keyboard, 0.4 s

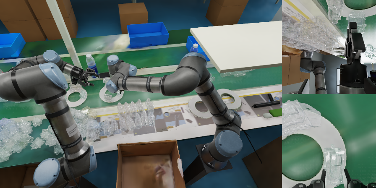R -173 900 761, 0 100 1, 97 0 -24, 30. L -303 753 732, 91 34 -22, 22 3 97, 87. Camera 960, 0 77 63, 100 0 0

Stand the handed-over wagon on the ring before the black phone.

R> a1 r1 x30
